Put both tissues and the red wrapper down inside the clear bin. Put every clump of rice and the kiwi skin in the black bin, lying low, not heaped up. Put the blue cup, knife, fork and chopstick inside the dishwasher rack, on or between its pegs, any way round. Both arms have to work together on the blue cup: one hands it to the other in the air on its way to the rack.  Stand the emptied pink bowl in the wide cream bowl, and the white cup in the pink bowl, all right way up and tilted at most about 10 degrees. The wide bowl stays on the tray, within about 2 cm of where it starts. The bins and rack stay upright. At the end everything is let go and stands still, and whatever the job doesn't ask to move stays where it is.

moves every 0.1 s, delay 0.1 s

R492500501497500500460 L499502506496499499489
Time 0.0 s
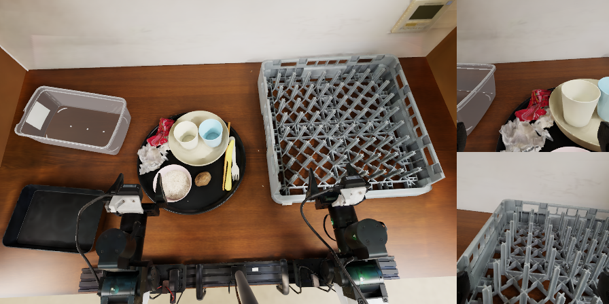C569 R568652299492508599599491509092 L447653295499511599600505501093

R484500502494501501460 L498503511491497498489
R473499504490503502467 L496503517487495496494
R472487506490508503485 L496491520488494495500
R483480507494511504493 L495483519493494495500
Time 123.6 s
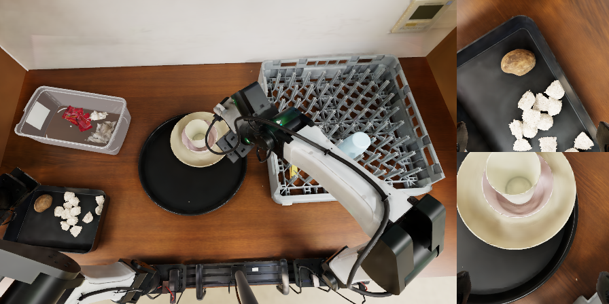C569 R507655323463587533569502573091 L368662284476595521559497581091

R509490500 L510486497498495502500
R509490500 L509489497498496502500
R509490500 L506490497498497503500
R506491500 L505490498498498503500
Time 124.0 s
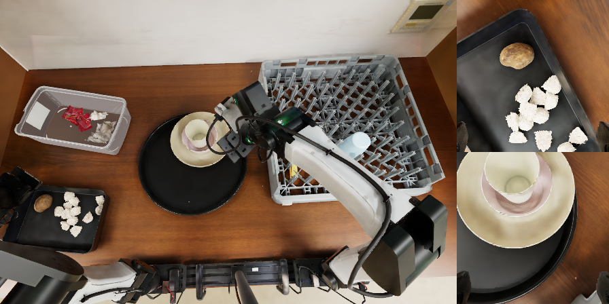C569 R508654323463587534569502572091 L370660284476595520556497583091

R503495500 L504491497498499503500
L504491497498499503500
R501501500 L504491498498500503500
R501501500 L504491498498500503500
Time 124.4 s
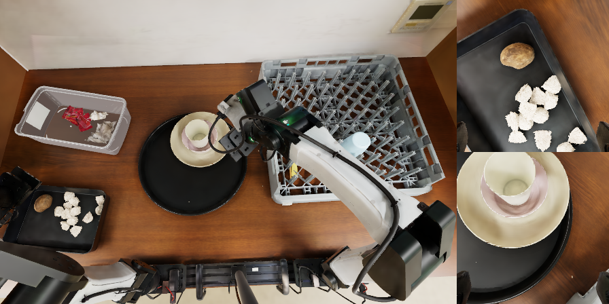C569 R509652323462586535570501572091 L370660284476595520556497583091

R501501500 L504491498498500503500
R501501500 L504491498498500503500
L504491498498500503500
L503492498
L501495498
L501499498
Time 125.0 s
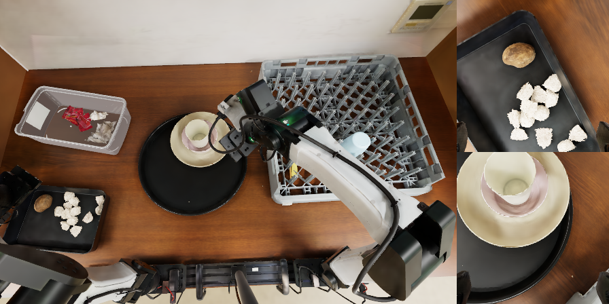C569 R509652323462586535570501572091 L371658283474595519556499583091

hold
hold
hold
hold
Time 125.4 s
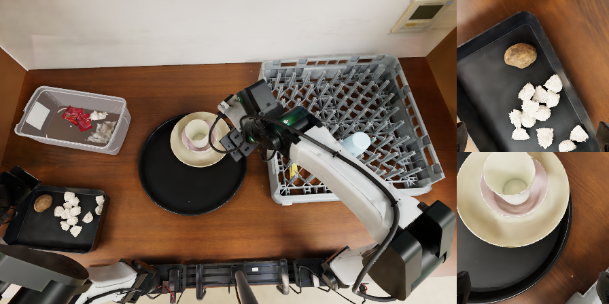C569 R509652323463586535570501572091 L371658283473594518556500583091

hold
hold
hold
hold
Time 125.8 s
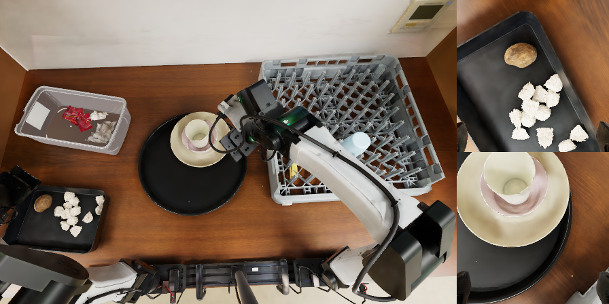C569 R509652323463586535570501572091 L371658283473595518556500583091

hold
hold
hold
hold
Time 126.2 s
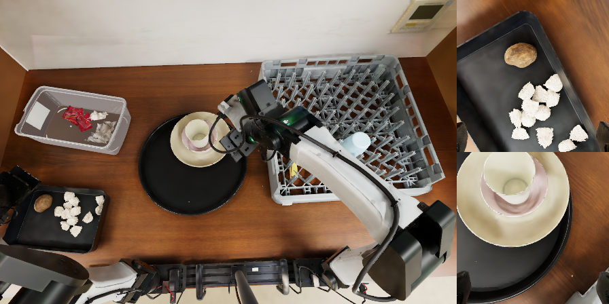C569 R509652323463586535570501572091 L371658283473595518556500583091

hold
hold
hold
hold
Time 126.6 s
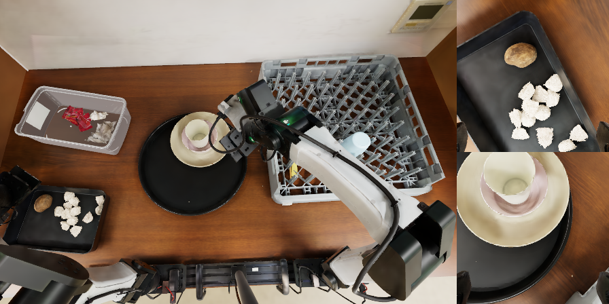C569 R509652323463586535570501572091 L371658283473595518556500583091

done
